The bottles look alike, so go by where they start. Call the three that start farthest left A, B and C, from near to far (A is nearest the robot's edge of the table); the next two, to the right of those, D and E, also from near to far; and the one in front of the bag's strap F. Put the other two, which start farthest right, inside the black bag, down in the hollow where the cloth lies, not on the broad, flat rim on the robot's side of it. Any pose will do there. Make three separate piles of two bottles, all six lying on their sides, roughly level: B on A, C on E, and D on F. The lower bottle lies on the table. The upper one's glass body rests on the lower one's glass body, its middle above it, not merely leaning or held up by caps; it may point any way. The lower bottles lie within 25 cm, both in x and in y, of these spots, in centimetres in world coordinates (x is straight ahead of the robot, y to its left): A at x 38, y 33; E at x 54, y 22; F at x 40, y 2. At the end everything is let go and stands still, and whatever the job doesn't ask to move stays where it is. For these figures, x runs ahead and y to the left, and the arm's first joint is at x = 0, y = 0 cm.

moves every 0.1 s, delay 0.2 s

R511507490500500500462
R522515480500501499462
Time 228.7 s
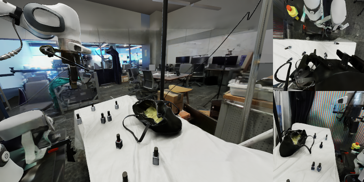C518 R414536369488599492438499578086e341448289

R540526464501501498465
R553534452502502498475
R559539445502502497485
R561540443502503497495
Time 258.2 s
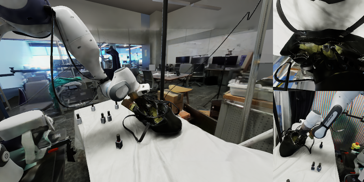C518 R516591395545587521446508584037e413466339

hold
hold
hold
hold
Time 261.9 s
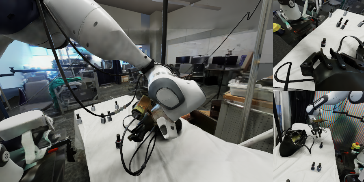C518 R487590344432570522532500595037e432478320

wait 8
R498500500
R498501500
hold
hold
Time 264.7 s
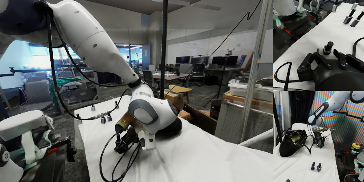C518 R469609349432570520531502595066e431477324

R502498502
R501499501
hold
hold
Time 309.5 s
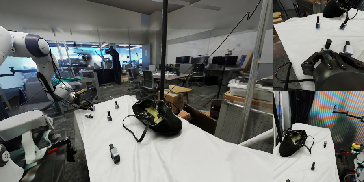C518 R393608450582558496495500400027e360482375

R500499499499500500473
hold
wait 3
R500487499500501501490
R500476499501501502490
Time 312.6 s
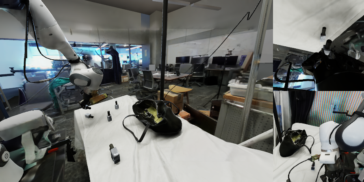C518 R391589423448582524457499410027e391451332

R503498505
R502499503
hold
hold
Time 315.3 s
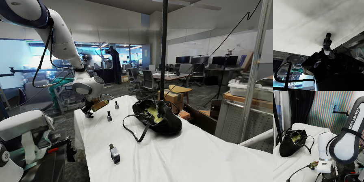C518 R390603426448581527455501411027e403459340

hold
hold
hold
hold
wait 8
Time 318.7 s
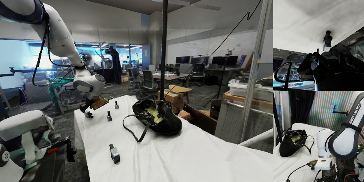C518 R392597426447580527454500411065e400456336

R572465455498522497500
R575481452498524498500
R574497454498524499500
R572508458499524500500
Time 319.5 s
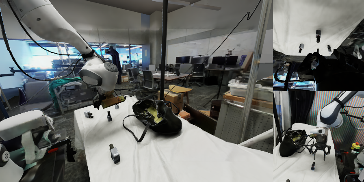C518 R435584405463582544423499436065e393449322

R526513496501505499500
R516508500501502498500
R509504502
R506502501
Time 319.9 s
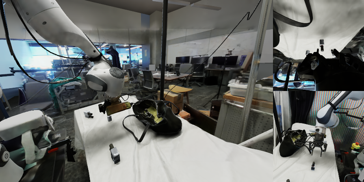C518 R446588400466581547417498444065e399451321

R506502500
R505502500
R504502500
R502501500
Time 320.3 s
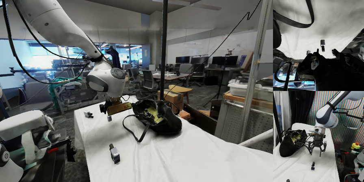C518 R447589400467582547417499444065e401452322

hold
hold
hold
hold
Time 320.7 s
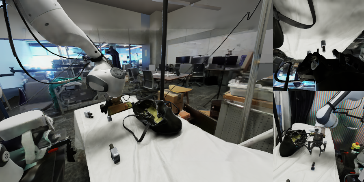C518 R448589400468582547417500444065e401452322

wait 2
R496510505
R492520510500499501500
R488530515
R486537519
R487539522
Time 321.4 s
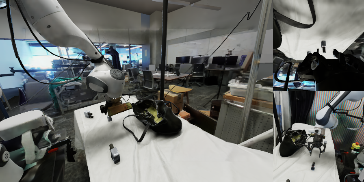C518 R447592402468582547417500444065e402453323

R489539524
R492533523
R495527521
R499516516
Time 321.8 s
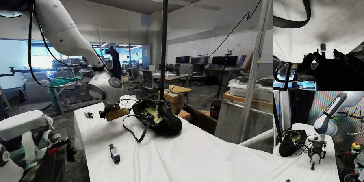C518 R442603406468583546418499443065e409458327

R502507512
R503500509
R504497507
R502496506
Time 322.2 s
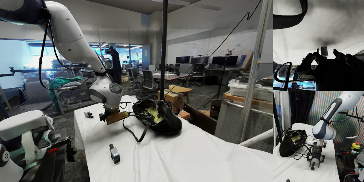C518 R440609409467583546418499443065e414462329

R501498503
hold
hold
R499501498
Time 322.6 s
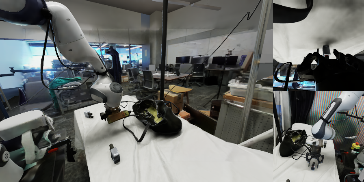C518 R441608411467582547418500443065e415463330

R499501498
hold
hold
hold
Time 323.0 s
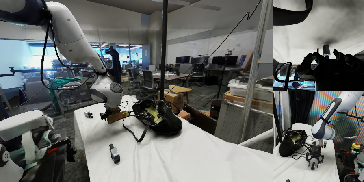C518 R441609410467582547418500443065e415463329

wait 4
R500499499500499499460
R500499499500499499460
R499499499500500500460
R500499499500500500460
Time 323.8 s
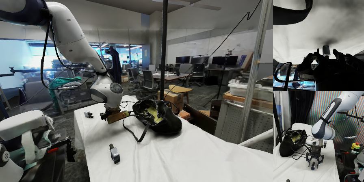C518 R441609411467582547418500443058e415463329

R500499499500500500460
R500499499500500500467
R500499499500500500473
R500499499500500500473
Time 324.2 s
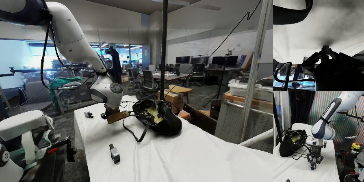C518 R441609411467582547418500443027e415463329

R500499499500500500473
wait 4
R499488500498499498490
R499476500497499497490
R498468504489496488490
R496464507482493480490
R492468514476491472490
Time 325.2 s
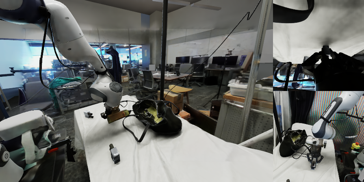C518 R442607410468583546419501442027e412461330

R489472520474491468490
R488481520475492469490
R493488515483496477490
R498494513483496476490
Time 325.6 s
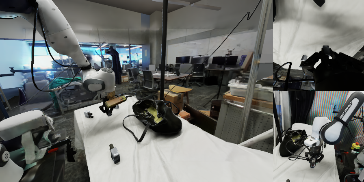C518 R440599414487597523427506432027e399455334

R504499513480495473490
R505501517476493469490
R502502525474492467490
R502504532474492465490
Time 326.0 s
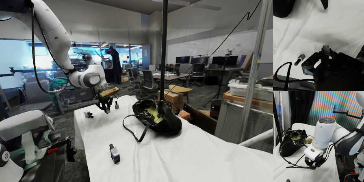C518 R437597417512599503435510424027e389454340

R505508535474491464490
R508513536474491463490
R510519535475491464490
R511524534476491465490
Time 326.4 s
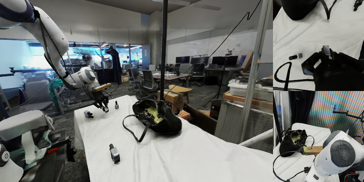C518 R433596421543588480447506415027e380458351

R512529530482493472490
R513532526488495478490
R514529521494498485490
R516523517498499489490
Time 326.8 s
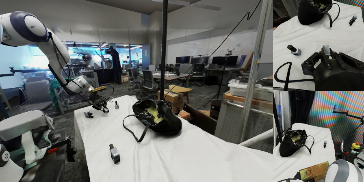C518 R432602426567566467457498410027e373471367

R515512515500500492490
R512504513501500493490
R508500512502499494490
R506500511502499495490
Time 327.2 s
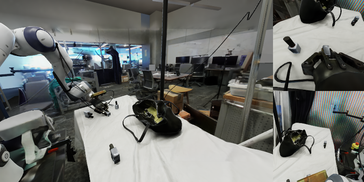C518 R433610428571560464458496410027e372479374

R506500510502499495490
R506500510502499495490
R505501508501500495490
R503501506500500496490
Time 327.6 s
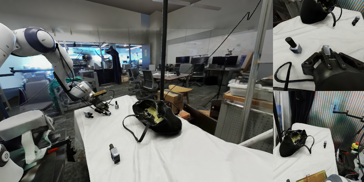C518 R434610429572560465458498409027e372480374

R502501503
hold
hold
hold
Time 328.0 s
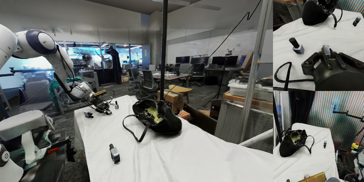C518 R435609431574557465458500409027e371482375

hold
R500501499
R500501499
R500501499
R500501499
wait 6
R499501499500500501538
R499501499500500501538
R499501499500500501538
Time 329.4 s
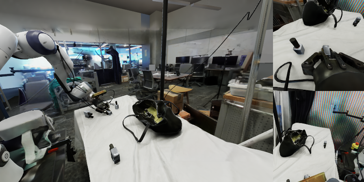C518 R436609431575557465458500409027e371482376

R498501500500500501529
R498499500501500501520
R497499501501500501511
R497498500
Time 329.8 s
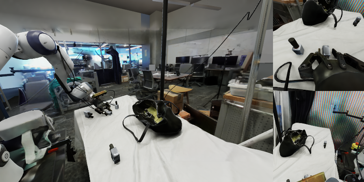C518 R436610431574557465458500409059e371483376

R498498499
R499497499
R499497499
R499497499
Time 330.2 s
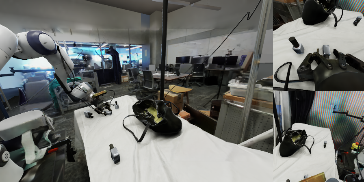C518 R436610431574557466458500409065e371483376

R499497499
R499498498
R499499498
R497487500
R495474502
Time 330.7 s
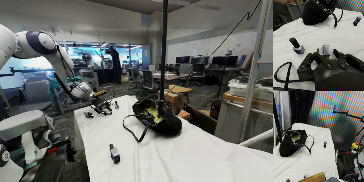C518 R435610431574558466458500409065e371482375

R491458517499499500500
R487445529498498499500
R485448549498497499500
R484458565497496499500
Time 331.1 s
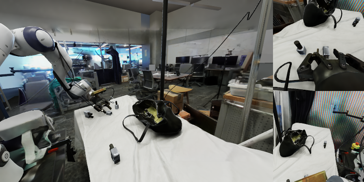C518 R434604434574559467458502409065e371479374

R486473570497496499500
R489487571496496498500
R493499559496498497500
R496506548496499497500
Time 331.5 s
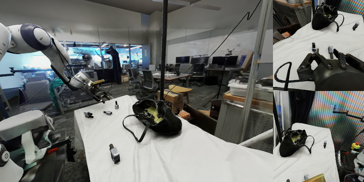C518 R429588450574560471462503408065e369478373

R498509532496500497500
R499508520496500498500
R500506512496500498500
R499504508496500498500
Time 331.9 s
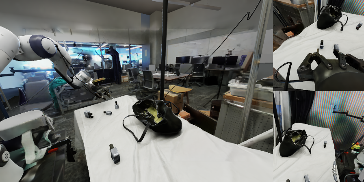C518 R428587462575559472463503407065e368486378

R499503506496500498500
R499503505496500498500
R499503506
R499502506
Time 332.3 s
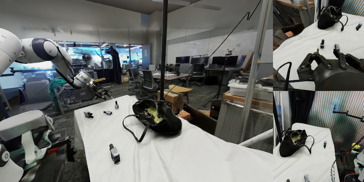C518 R428588463575559470463501407065e368489379

R500500505
R501498503
R502497501
R502497499
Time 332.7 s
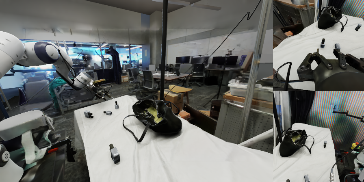C518 R427590464576557469463499407065e368492381

R501498498
R500499498
R499499498
R499499498
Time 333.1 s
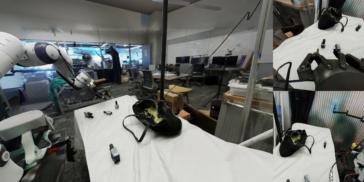C518 R428589465577557469463500407065e367492381

R499499498
R499499498
R499499498
R499499498
R499499498
R500499498
R500499498
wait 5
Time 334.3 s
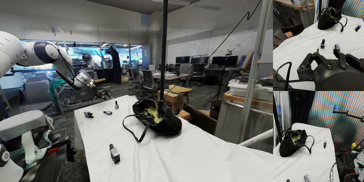C518 R427589464576557469463499407065e367492381

R500502501
R500502501
R510511498501502501500
R520521494501503501500
R531531491501504500500
R538538489502504500500
R540543488502503500500
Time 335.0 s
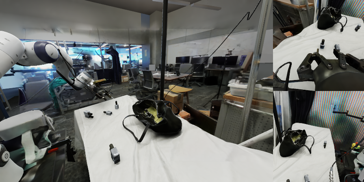C518 R429590463576557468462499408065e369492381

R540544488
R534539490
R530533493
R520522499
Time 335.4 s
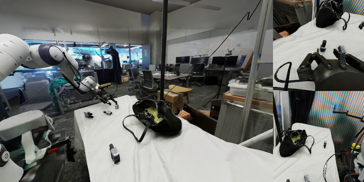C518 R440601457573559466459498409065e373495382

R512512503501499497500
R506506506501499497500
R504503507501499497500
R504503507501499497500
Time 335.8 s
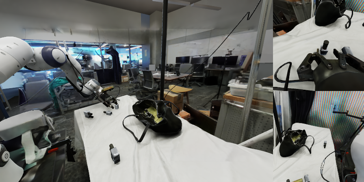C518 R446607454573559465458498409065e376498382

R504503507501499497500
R504503507
R503504506
R502503504
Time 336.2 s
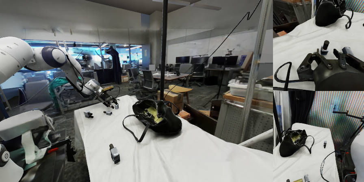C518 R446607455574558466459499409065e376498382

R501502502
hold
hold
R500498499
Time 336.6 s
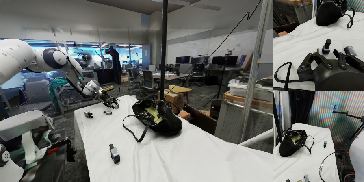C518 R447608456575557467459500409065e376500383

R500498499
R500498498
R500499498
R500499497
R500499497
R500499498
hold
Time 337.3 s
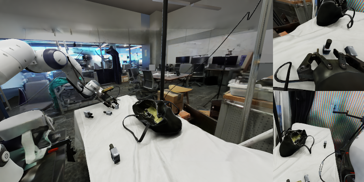C518 R447608457575557467459500409065e376500383

hold
hold
R500499499500500501460
R500499499500500501460
R499499499500500501460
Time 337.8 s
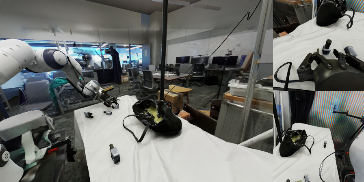C518 R447608456575557466459500409064e376500383

R499499500500500501460
R499499500500500501460
R498499500500500501467
R498500500500500501473
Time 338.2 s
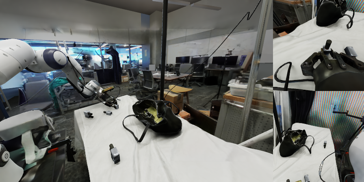C518 R447608456575557466459500409030e376500383

R499500500500500500473
R499500499500500500473
hold
hold
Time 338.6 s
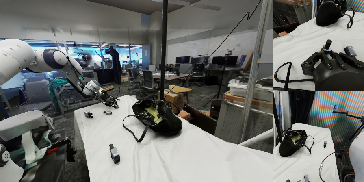C518 R447608456575557466459500409028e376500383

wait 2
R500488499500500501490
R500477499501500502490
R498468497505500512490
R496463494510500522490
R495464489515500532490
R495465483518500537490
R493470476519501538490
